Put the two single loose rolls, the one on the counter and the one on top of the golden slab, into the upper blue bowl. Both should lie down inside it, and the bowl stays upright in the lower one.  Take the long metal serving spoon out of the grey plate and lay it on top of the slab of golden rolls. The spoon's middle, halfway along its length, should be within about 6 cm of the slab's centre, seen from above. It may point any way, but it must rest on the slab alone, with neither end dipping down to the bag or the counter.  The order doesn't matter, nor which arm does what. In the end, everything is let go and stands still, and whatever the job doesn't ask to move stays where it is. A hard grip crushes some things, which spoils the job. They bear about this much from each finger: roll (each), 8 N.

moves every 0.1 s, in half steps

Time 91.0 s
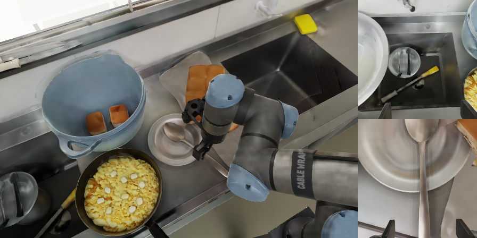C559 R522675322500600500569500572078 L381594249478588542588499547088

R503504497
R501502496
R501502498
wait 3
R502514501500498500465
R501526503500498500465
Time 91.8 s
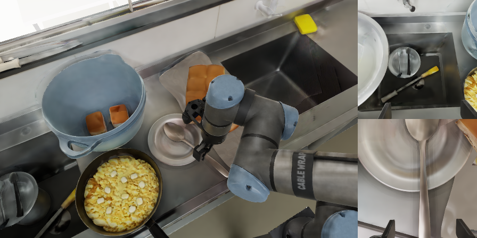C559 R522676322500600500569500572078 L381594249478588542588499547088

R499536504500498500464
R499542504
R498542506500498500474
R500540506500498500490
R501532504
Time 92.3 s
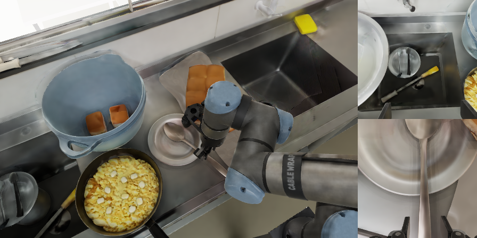C559 R522682322500600500568500573042 L381594249478588542588499547088

R501528504
R501526503
R499526502
R499526502
R499524502
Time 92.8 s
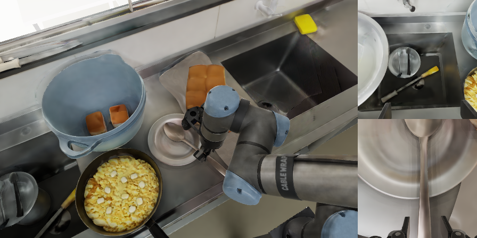C559 R522686322500600500568500573042 L381594249478588542588499547088

R499522502
R499520502
R499518502
R499516502
R501516503
